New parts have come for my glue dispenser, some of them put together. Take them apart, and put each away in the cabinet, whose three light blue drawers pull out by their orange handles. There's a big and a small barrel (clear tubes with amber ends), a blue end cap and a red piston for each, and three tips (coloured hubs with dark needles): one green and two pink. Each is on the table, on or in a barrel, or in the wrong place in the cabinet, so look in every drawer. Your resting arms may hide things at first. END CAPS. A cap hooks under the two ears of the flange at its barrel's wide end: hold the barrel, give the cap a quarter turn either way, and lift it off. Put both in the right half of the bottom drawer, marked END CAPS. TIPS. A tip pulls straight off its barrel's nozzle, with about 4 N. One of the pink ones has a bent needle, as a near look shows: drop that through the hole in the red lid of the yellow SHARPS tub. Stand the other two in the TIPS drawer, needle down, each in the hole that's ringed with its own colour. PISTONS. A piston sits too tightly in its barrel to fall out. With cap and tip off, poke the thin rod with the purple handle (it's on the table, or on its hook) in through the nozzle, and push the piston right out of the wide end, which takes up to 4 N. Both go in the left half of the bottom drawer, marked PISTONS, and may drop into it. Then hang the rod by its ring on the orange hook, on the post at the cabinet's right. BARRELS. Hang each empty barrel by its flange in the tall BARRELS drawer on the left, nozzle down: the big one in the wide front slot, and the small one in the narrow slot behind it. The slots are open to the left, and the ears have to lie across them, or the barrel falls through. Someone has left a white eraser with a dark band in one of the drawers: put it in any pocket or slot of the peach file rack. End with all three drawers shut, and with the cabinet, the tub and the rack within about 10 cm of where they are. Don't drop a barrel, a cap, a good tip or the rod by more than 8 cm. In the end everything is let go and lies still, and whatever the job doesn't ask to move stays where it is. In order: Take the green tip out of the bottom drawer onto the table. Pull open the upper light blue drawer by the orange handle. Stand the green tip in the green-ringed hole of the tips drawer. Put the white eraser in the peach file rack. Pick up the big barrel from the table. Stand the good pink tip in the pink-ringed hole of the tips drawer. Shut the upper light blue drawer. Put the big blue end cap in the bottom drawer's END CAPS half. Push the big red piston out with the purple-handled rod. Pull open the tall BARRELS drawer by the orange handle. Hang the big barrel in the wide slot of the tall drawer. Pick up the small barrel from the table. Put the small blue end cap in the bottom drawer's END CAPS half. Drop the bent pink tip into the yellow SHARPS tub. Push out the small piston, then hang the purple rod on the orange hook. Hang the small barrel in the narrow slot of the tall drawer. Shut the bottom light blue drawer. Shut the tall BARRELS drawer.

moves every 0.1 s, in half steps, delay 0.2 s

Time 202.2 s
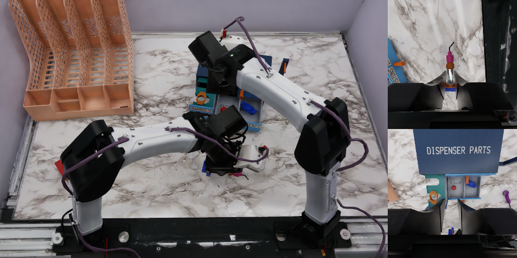C561 R522689393514579559598497481035 L522714336547588489475501403020

L500508500
L500508500
L500508500
L500508498
L500508498
L500506498
L500506498
L499506496496498501490
L495506495496496501490
L489506492494490501490
L484508487490484502490
L476508484488480502490
L473504482488476502490
L473498482488476500490
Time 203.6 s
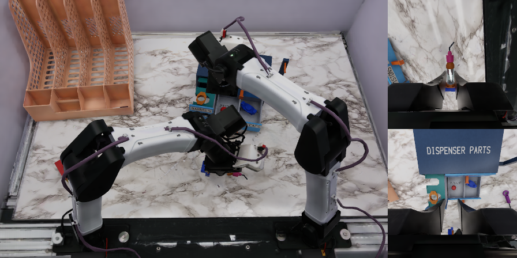C561 R522689393514579559598497481035 L521715335546588489477499403020

L476486482488474498490
L480480485490474496490
L480482485490472496490
L478486484488472496490
L478488484488472498490
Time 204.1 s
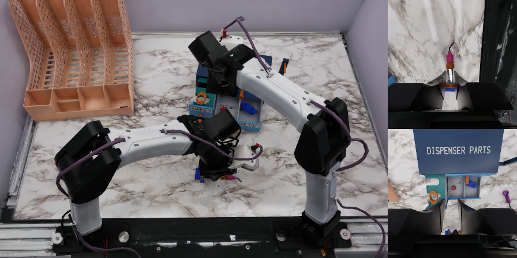C561 R522689393514579559598497481035 L517716333545588488489492401020

L478488486488472498490
L480488487490474498490
L480488487490474498490
L480488487490474498490
L481490489490474498490
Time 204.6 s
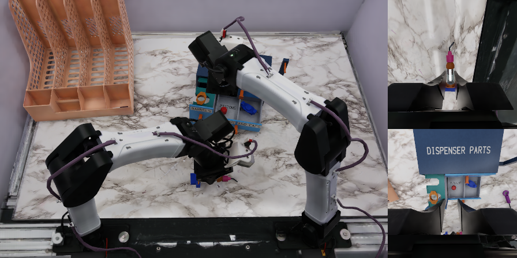C561 R522689393514579559598497481035 L514716331546588488502486401020

L481490489490472498490
L483492489490472498490
L483490489490472498490
L483490491490472498490
L483490493490472498490
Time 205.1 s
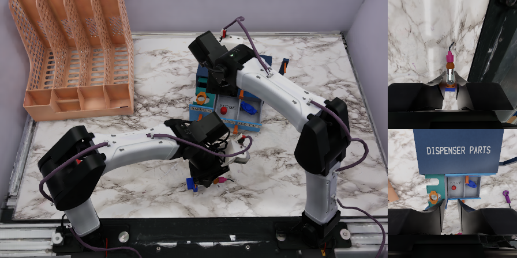C561 R522689393514579559598497481035 L512716329546588489514480403020

L485490494490472498490
L486492496490474498490
L488490496490474498490
L488490498490472498490
L488490496488472498490
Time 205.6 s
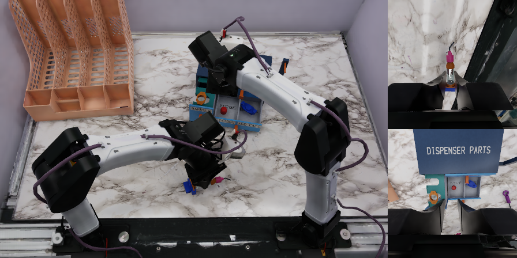C561 R522689393514579559598497481035 L510715328547588489527474407020

L488488496488472498490
L490486498488470498490
L492486501486470498490
L493482505486466498490
L493480509484464499490
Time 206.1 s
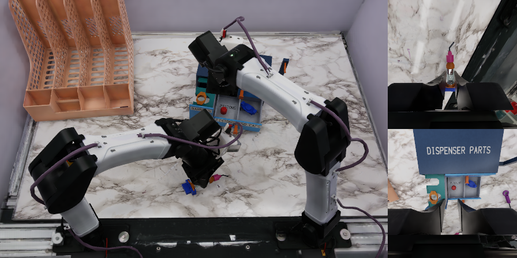C561 R522689393514579559598497481035 L509714329548587491539469413020

R515488496502502502500 L496476512482460499490
R528476490505502505500 L498472514480458499490
R549460481507504507500 L502468514478458497490
R569444472511506510500 L507464517480460497490
R575436473512506512500 L509464518480462497490
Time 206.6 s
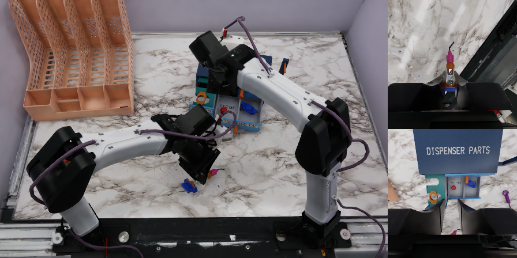C561 R523688393514579560598497480035 L508713332549587493556462426020

R573440471512506512500 L512464516480462497490
R568450468510504512500 L510470516480462499490
R566460466508504511500 L508476515478462501490
R544480475505500507500 L506482511482472501490
R541478470507502509500 L508484511482470501490
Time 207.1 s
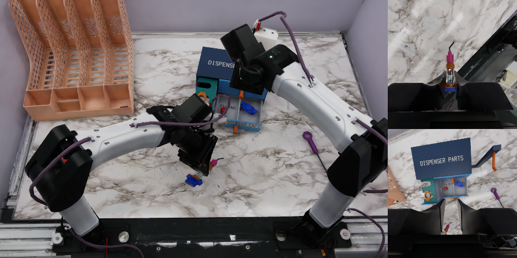C561 R538674388513574566596507473035 L509708336552586495569455443020

R540478464510502512500 L510488514480470501490
R552476455512504514500 L512486516478466501490
R540480466510504514500 L510488514482472501490
R531474460515506519500 L511486518482468501490
R524484453519508521500 L515482519478466501490
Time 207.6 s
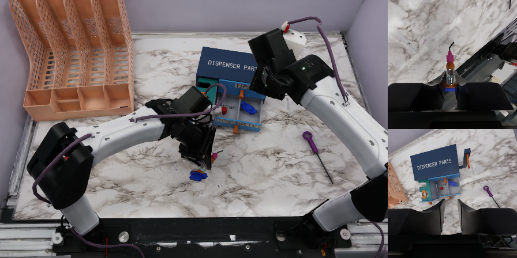C561 R549667380513569571594514469035 L511706340553585497577451459020

R522500451515510521500 L515484521478466501490
R510500439522514526500 L520480529476460500490
R496500435530518531500 L521480532472454500490
R474526431530520529500 L529478537470450499490
R460538435528522529500 L532476539470448499490
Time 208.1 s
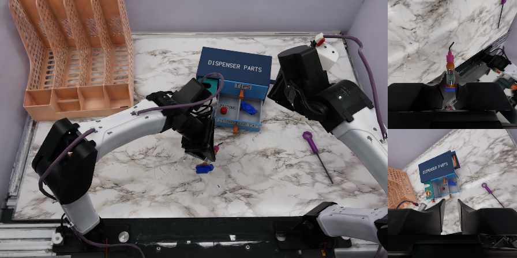C561 R556662369509561579589530466035 L513703345554584498582447479020

R465534464521522522500 L526482530474458500490
R465540480518524517500 L530482531474458500490
R466544487516524515500 L533482538472454500490
R460550484515522510500 L539480547470450499490
R456554481513518508500 L543478551470450499490
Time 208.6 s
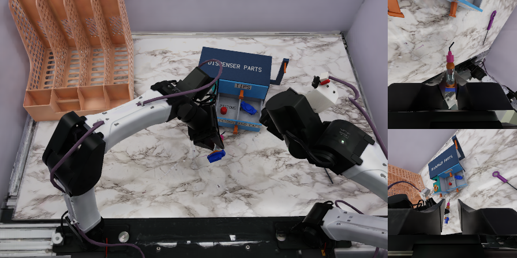C561 R549666356506550586581549466035 L519699352555583501583445507020

R477540492509516506500 L529486535476462500490
R485542494508516501500 L526488530478464501490
R487540492508514501500 L522492526479468503490
R486538488506510499500 L522492526482470501490
R491542491503508494500 L522492526484472501490
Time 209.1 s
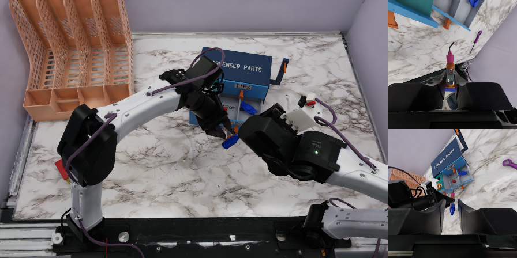C561 R540671353508545589574557464035 L526695360557582502578446531020

R501538494502508490500 L517496521486476502490
R505532495502506490500 L515496521488478502490
R505532493502504488500 L513498520490480502490
R505532493500502488500 L511498518490482502490
R509532495500502486500 L509500518489482504490
